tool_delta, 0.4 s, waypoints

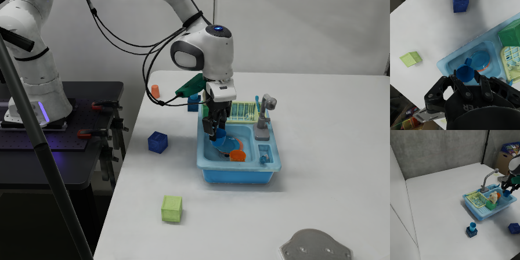R 71 687 915, 2 100 1, 54 -2 84, 55. Camera 846, 0 59 81, 100 0 0

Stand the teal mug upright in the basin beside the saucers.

R496500530502501499461
